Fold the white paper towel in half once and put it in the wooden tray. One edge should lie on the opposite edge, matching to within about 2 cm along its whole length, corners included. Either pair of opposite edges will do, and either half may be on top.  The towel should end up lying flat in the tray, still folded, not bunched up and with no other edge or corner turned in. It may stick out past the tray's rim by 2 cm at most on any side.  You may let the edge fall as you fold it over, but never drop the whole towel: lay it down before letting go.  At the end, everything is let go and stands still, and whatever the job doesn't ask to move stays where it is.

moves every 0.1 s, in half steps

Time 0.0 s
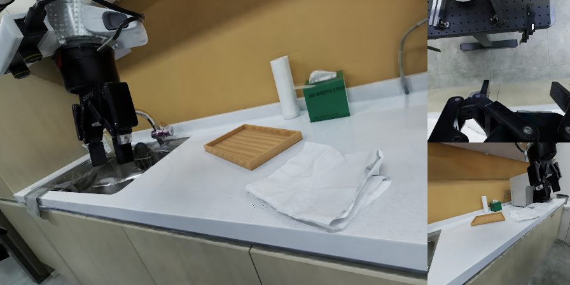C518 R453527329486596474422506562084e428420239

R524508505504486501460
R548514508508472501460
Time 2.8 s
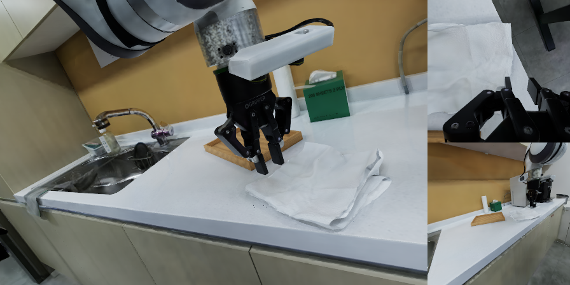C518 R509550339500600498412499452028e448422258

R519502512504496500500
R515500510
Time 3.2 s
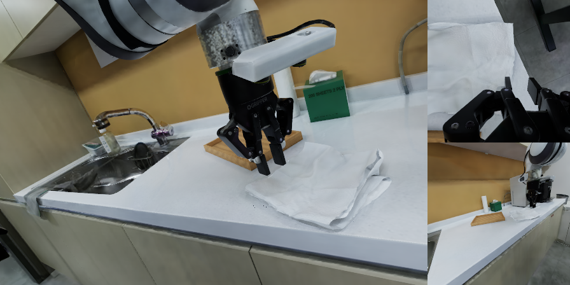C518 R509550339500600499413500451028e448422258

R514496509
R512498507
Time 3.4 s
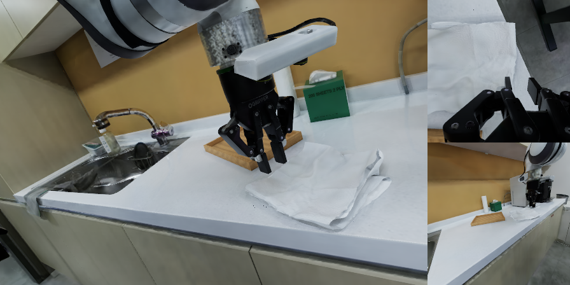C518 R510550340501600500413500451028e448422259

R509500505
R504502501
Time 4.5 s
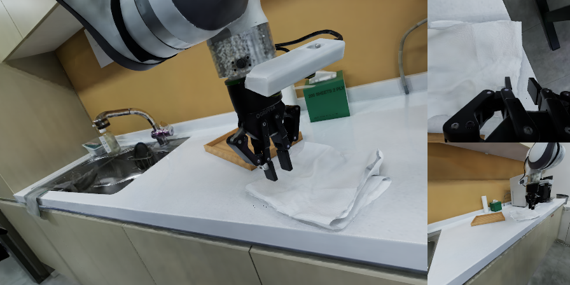C518 R511556340501600501413501451028e451424263

R488580493499504502500
R487566495
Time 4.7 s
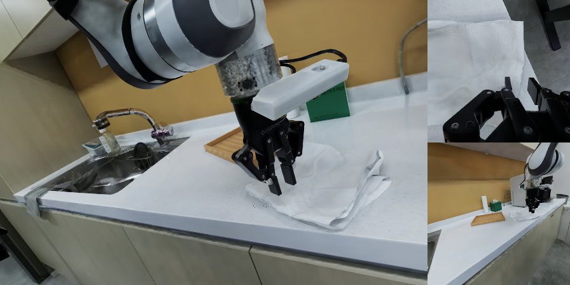C518 R511563340500600500412500452028e453425266

R488550498
R488540498
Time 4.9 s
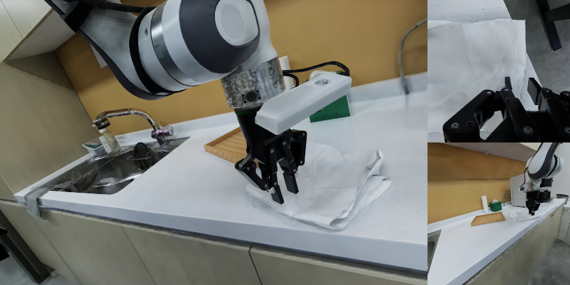C518 R511566340500600500412500452028e455426268

R488528498
R489524496
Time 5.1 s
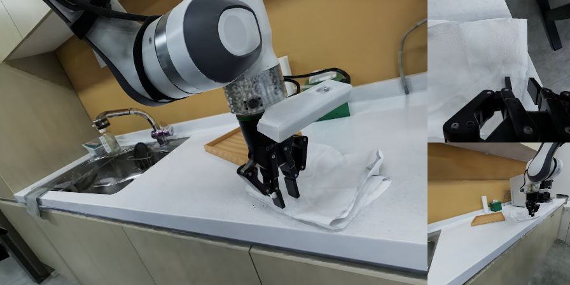C518 R511569340500600500412500452028e456427270

R489520496
R489520496
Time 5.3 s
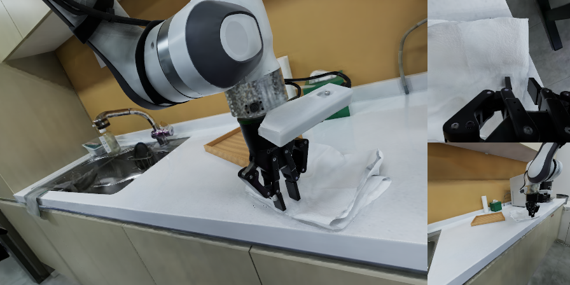C518 R511570340500600500412500452028e456427270

R489522496
R487522495
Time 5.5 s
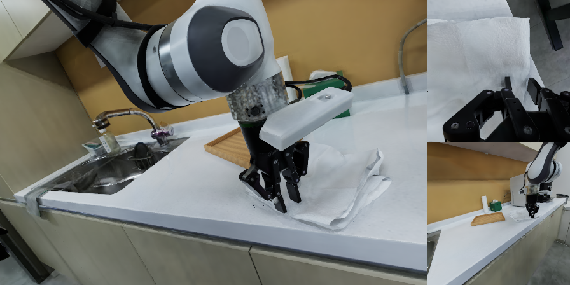C518 R511571340500600500412500453028e457428271

R488518493
R490512494500500500472
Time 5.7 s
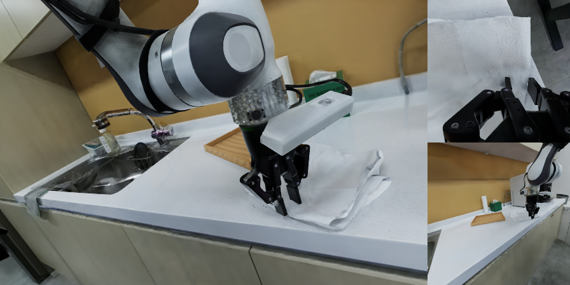C518 R511573340500600500412500453026e457428272

R490506494500500500472
R489504496500500500476
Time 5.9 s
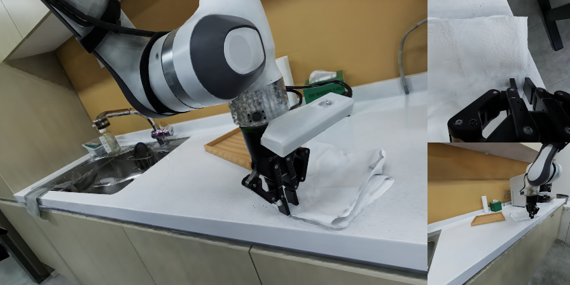C518 R511573340500600500412500453012e457428272

R489502496500500500485
R490502494500500500492
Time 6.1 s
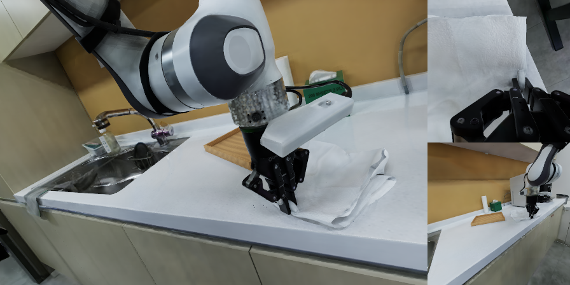C518 R511573340500600500412500452009e457428272

R490502494500500500492
R491502495500500500492
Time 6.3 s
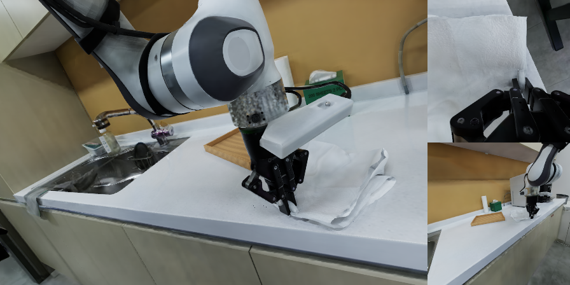C518 R511573340500600500412500452009e457428272

R493500495
R493498495
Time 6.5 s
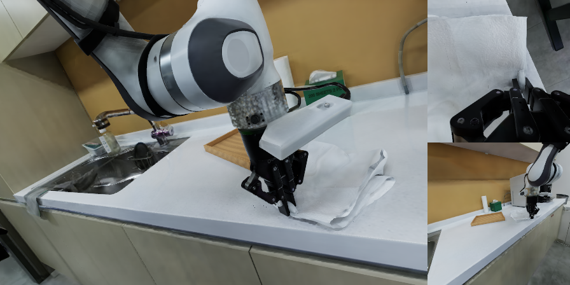C518 R510573340500600500412500452009e457428272

R495498496
R497498497
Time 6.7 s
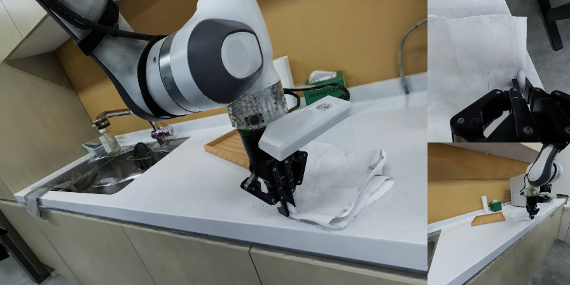C518 R510574340500600500412500452009e457428272

R497496497
R499496497
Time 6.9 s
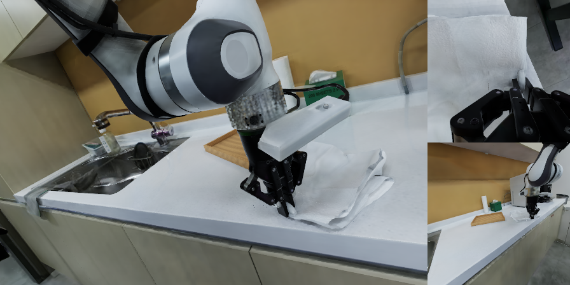C518 R510574340500600500412500452009e457428272

R501496498
hold
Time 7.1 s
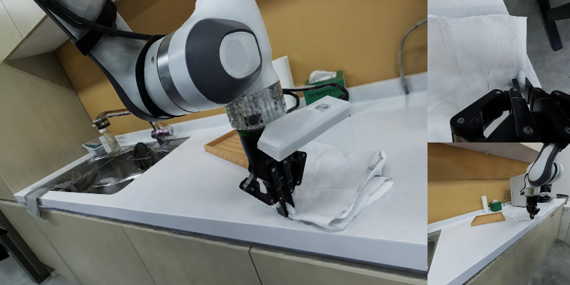C518 R509573340500600500412500452009e457428272

hold
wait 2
R509468504496500505492
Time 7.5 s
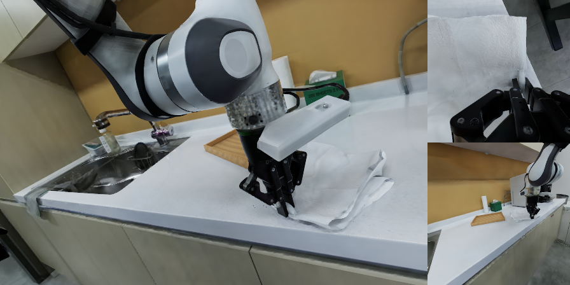C518 R509573339500600500412500452009e457428272

R516440508495500509492
R530408518490500515492
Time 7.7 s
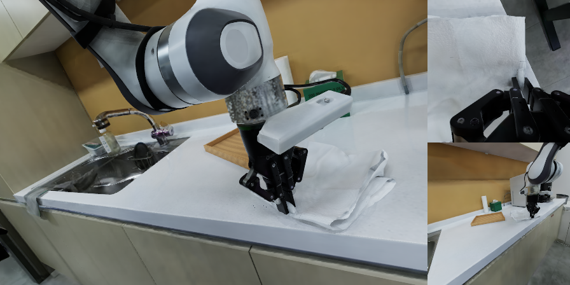C518 R510570339498600499412498453009e456427270

R545386528490498520492
R565384542489498524492
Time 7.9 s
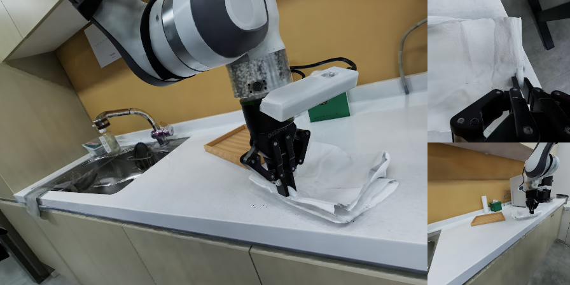C518 R513562340494600496411493454009e456426268

R583394553487496527492
R593426559489496524492
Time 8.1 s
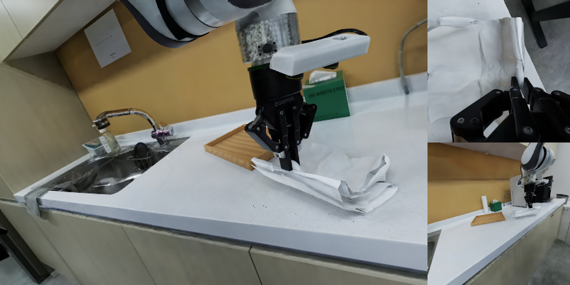C518 R518552343489599494412487455009e457427268

R597460565491494518492
R593490564492494514492
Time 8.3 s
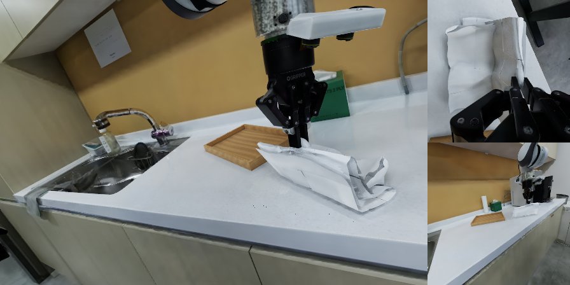C518 R525547346486599493412484455009e460429271

R591516565495494509492
R593528565498496506492
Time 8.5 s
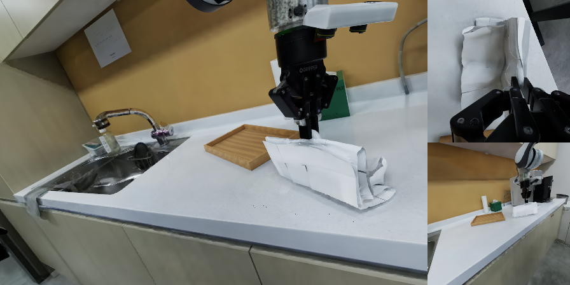C518 R530547349485599492412483455009e464432275

R588530561499496502492
R585542558503500497492
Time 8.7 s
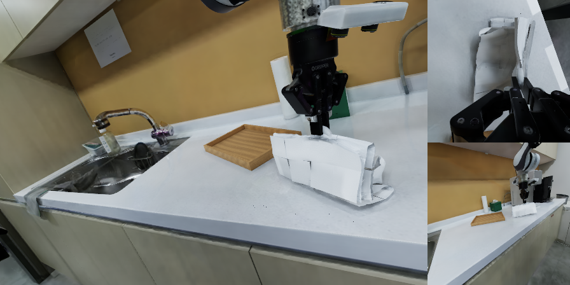C518 R536549353486599493412484456009e468435278

R584554556506502490492
R571554549507502488492
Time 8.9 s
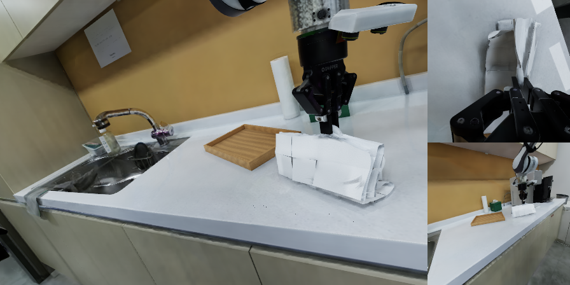C518 R541551355488599494411487457009e471438281

R562564545508502486492
R555570540506502483492
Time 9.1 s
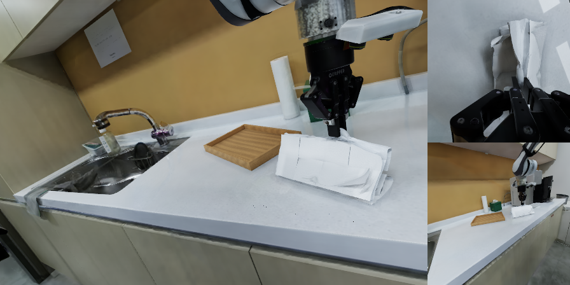C518 R545555358492600497410491457009e472440282

R547574535506502483492
R538574530506500485492
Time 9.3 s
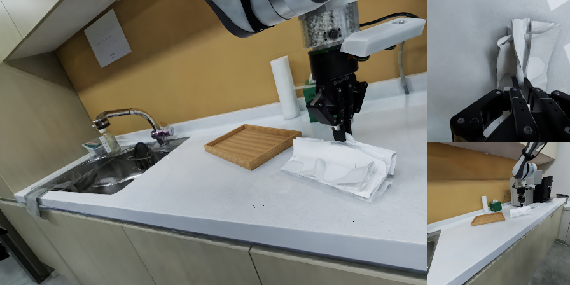C518 R548559360495600499410495458009e474441284

R529566520502500488492
R517552513499498491492
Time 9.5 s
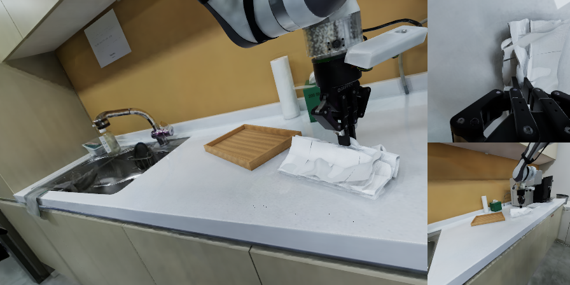C518 R550562361498600501409498458009e475443285

R510544508498498493492
R502540505498498495528
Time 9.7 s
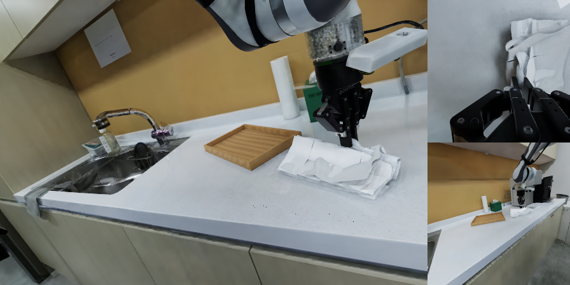C518 R551563362499600502409500458009e475443285

R501538503495498496528
R499540502494498498526
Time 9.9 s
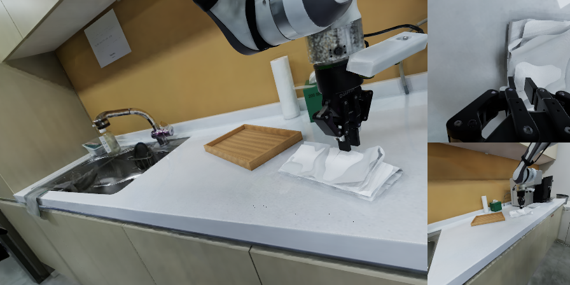C518 R550565361498600502409499458023e475444286

R502536505497498497518
R506536507497498497509
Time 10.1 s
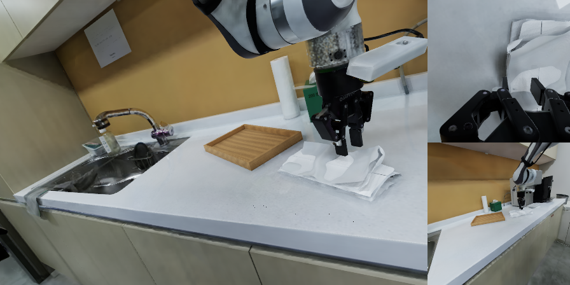C518 R550566361498600501409499458036e475444286

R506536507
R505538508
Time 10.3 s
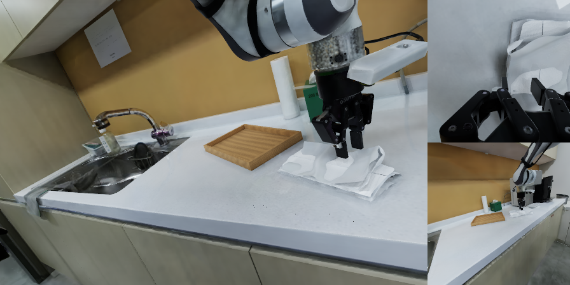C518 R550568361498600501409499458036e476445287

R505538508
R505534508
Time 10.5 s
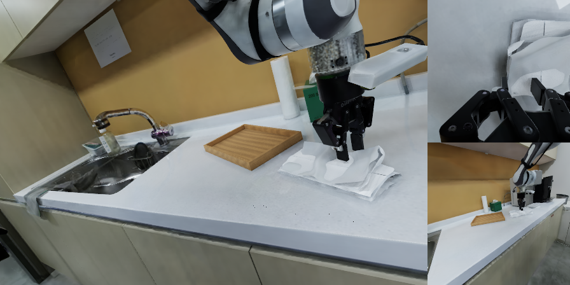C518 R550569361498600501409499458036e476445287

R505530508
R505526508
